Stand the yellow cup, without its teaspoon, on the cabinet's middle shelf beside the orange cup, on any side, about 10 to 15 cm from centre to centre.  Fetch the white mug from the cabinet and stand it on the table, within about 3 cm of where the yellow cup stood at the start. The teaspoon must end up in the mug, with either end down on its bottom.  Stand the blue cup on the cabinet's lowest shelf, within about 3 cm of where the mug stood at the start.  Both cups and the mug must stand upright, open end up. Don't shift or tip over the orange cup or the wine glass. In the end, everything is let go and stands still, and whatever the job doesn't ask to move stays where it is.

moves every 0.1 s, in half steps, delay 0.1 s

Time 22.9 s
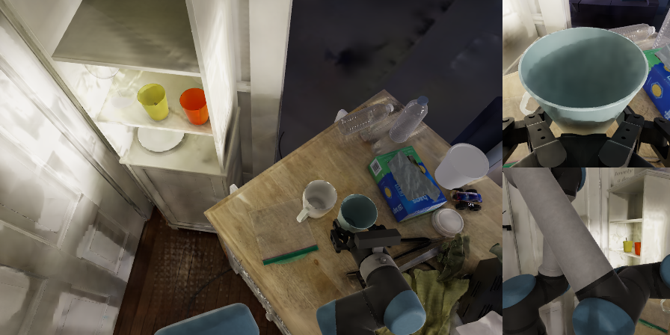C563 R564713318494558582600500507070

R411418482500526500490
R406434494500528500490
R390464516500530500490
R379480528500532500490
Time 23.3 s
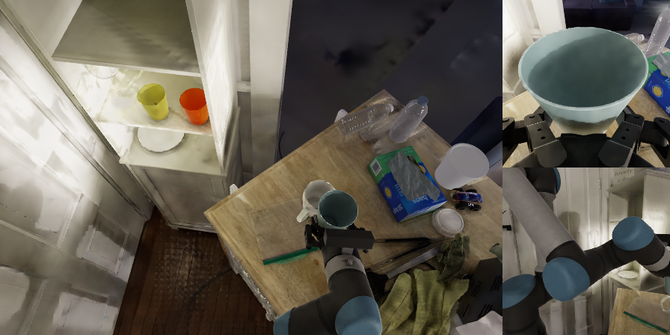C563 R547699315508558581599500490070

R372508546500530500490
R373522555500528500490
R377538563500524500490
R381544566500522500490
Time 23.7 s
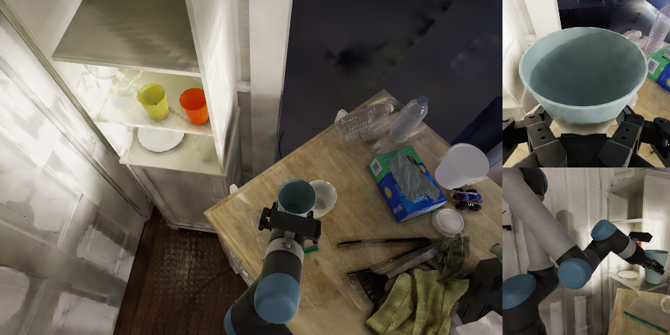C563 R525700324523558578596500472070

R386552568500520500490
R390556570502518499490
R396560572502518499490
R396562574500516500490
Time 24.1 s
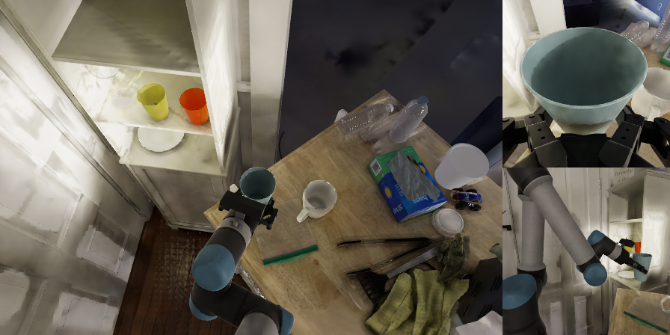C563 R504710336533558575592499460070

R397564575501518502490
R399564574501520502490
R399566574502522499490
R399566574502522499490
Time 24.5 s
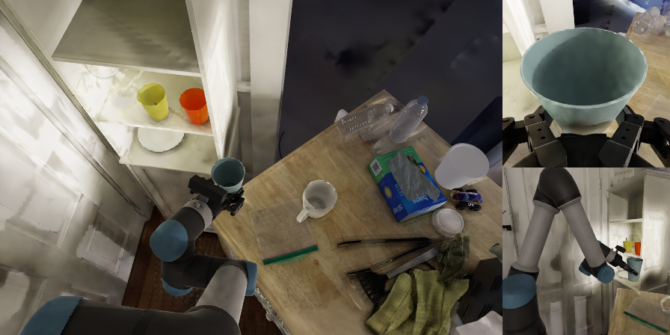C563 R485722350542558570586500449070

R399568574500522500490
R399566574500522500490
R399566574500522500490
R399568574500520500490
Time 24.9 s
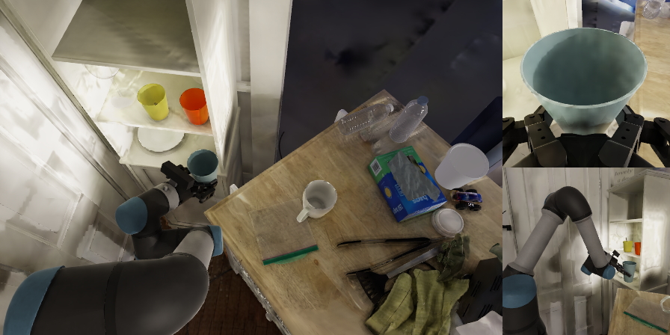C563 R466734363551558564578499438070

R422564578500520500490
R441558581500518500490
R480546581502512499490
R500540581
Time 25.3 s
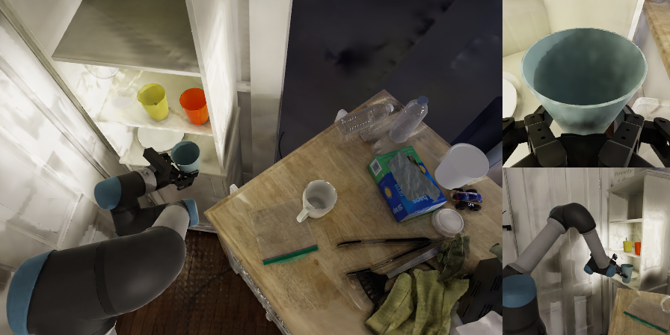C563 R452746378559558557570499429070

R518526563
R520518546
R516508521
R508504511
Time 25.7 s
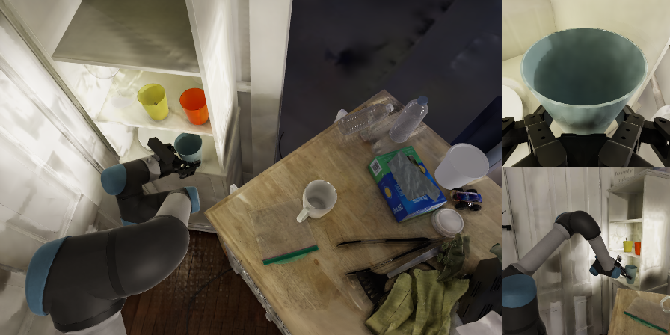C563 R454750388559557557570500428070

R504502503
R505502502
R505500502
R504500503
hold
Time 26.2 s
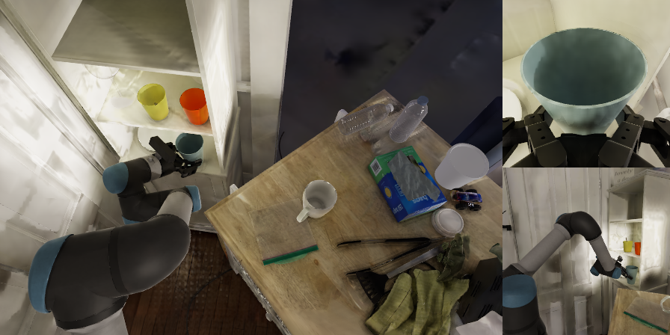C563 R454750389559557557569499428070

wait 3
R503508501
R504516503
R505522504
R503522505
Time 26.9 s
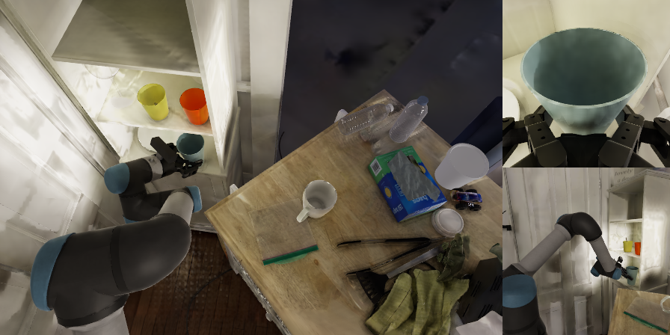C563 R455752389559557557569499428070

R502514504501500502515
R499504503501500502515
R501498502500500500515
R500498500500500500510
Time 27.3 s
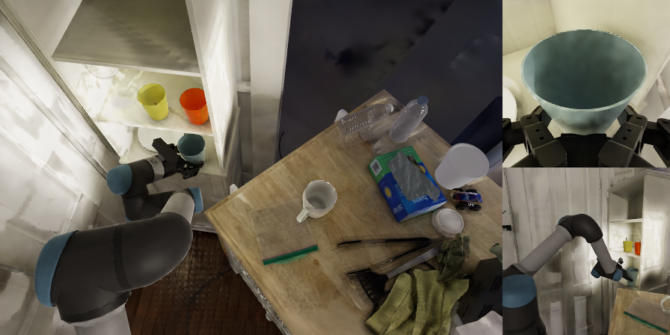C563 R455755390559557557569500428079

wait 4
R492492493
R483486484
R462474463
R446464450
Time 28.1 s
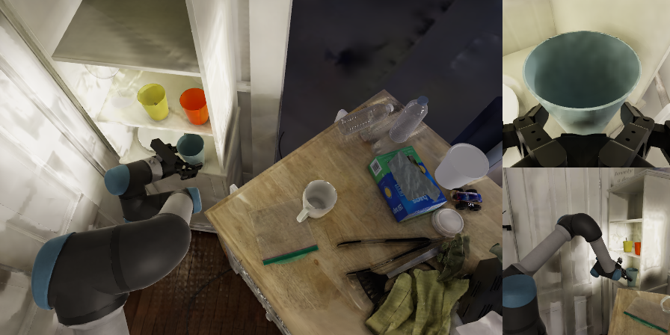C563 R454753388559557557569500428084

R438448440
R439438442504500503500
R451414447515506510500
R460394451523510517500
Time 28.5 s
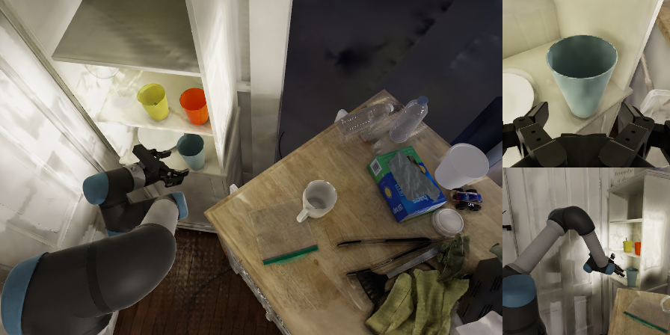C563 R444744378559557557569502427084

R470376457529512521500
R472370461530512522500
R475366470533512523500
R476362477534512525500
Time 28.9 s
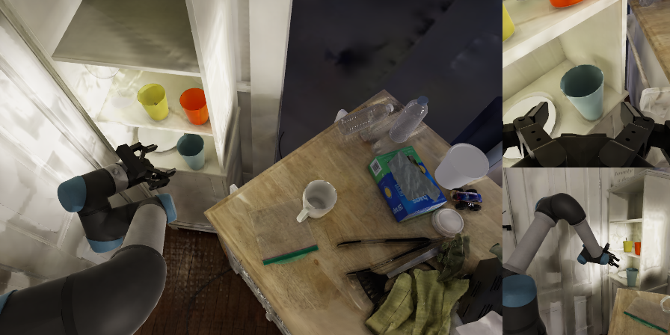C563 R439722371556554563561524425084

R478362489533512523478
R478362498530512522478
R480364509529512521462
R481364515528512519477
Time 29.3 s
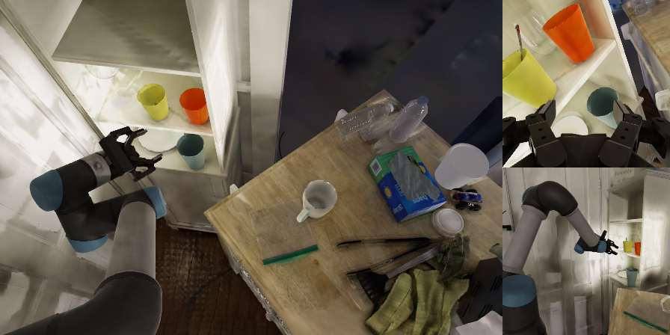C563 R435697370554549569550547427065

R483378518526510518469
R484392517522508516483
R489424513516506512482
R491446509511504508494
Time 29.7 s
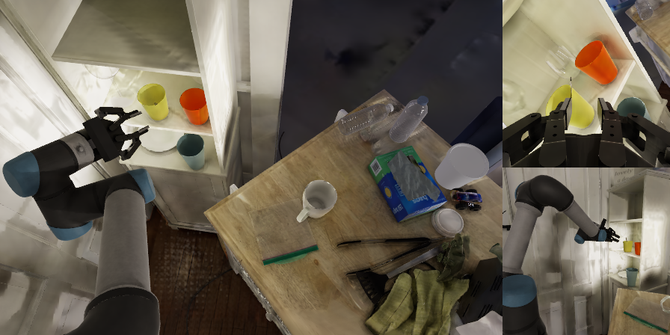C563 R433676373554544572539563433031

R493474504505502504495
R494486501
R495494498
R495494498
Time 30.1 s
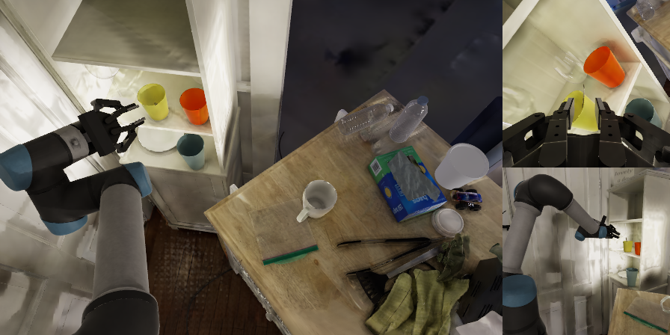C563 R433672374554543573536566434026

R495494498
R497496499
hold
hold
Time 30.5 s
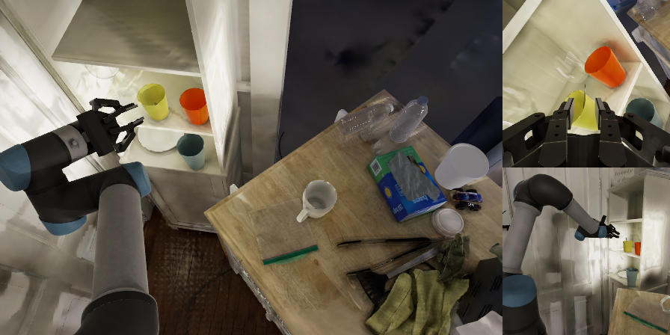C563 R432671374554543573536566434026

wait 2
R506506508
R514510518
R529522537
R539532552
R539536552
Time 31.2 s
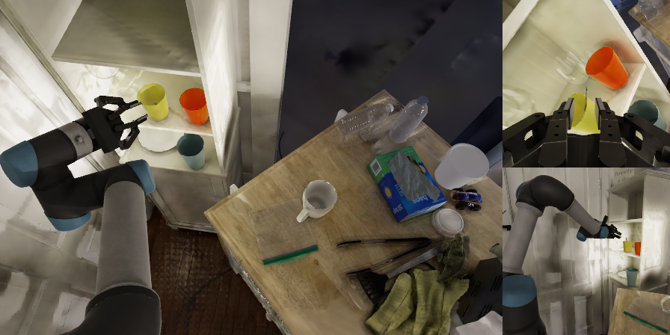C563 R435673378553543573536566435026

R534532543
R527526533
R525522530
R515516519499500498474
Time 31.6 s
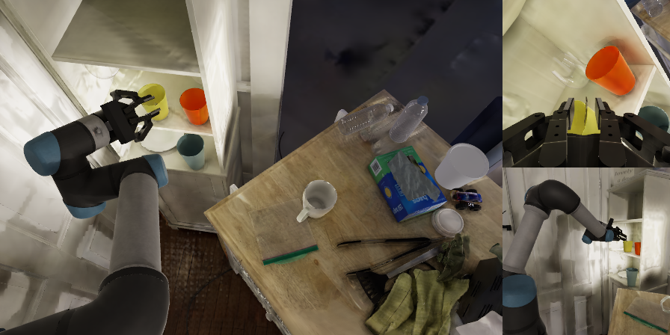C563 R440677385553542573536567435026

R509512509499500498474
R504510503500500500476
R504510503500500500491
R504510503
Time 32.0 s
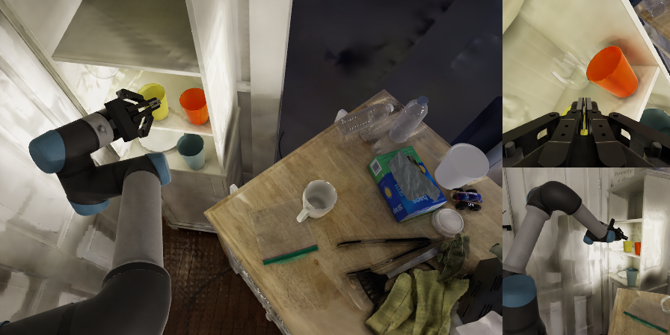C563 R441677386553542573537567435002

R505510502
R504508500
R503508501
R503508501
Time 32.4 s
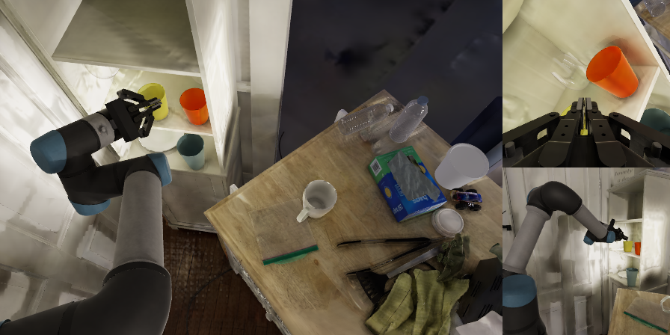C563 R442678387553542574537567435002

R503506501
R500506500
R500506500
R500506500
R500506500
R500506500
R500506500
R500506500
R500506500
R502494492504500503498
R505482484512500505498
R509452466527500513498
R512426450541500517498
R512418442544500519498
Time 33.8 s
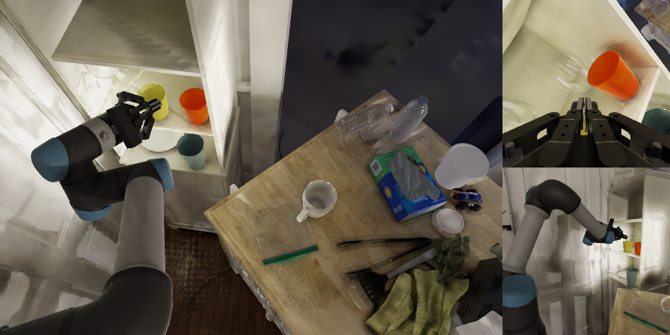C563 R443673383552536578533575443002

R510428442541500517498
R500452432524500510498
R492470418509500504498
R499484414
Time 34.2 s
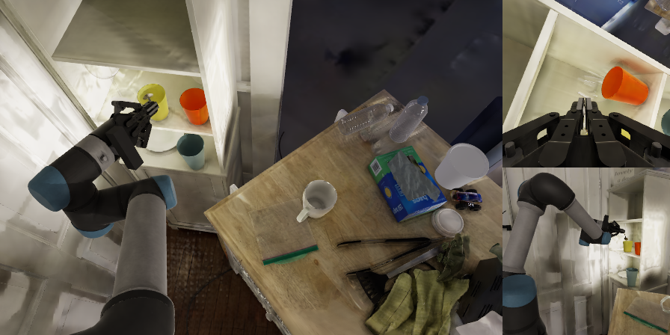C563 R444663372549524584526587459002

R513488423499498498498
R548492438496496493498
R579494449492492489498
R618498462487492484498
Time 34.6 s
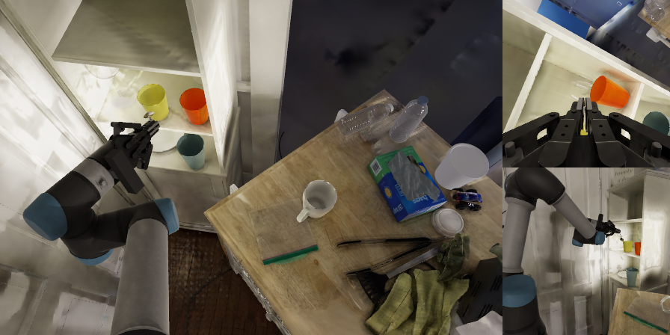C563 R449663359548526584530585457002

R635502469484490483498
R648502471483490482498
R648502471483490482498
R648502471485490481498
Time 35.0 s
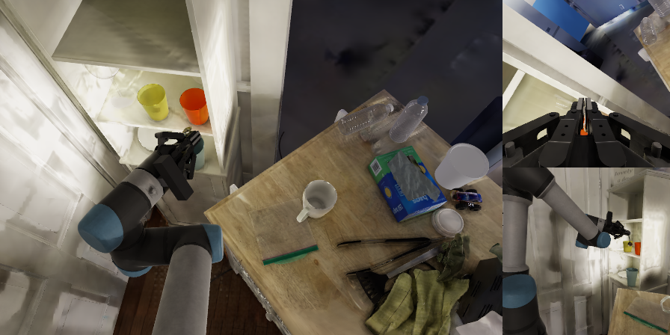C563 R474665353546530584541576450002

R648504471485490481498
R648502471485490481498
R648502471482490480498
R646504472483490482498
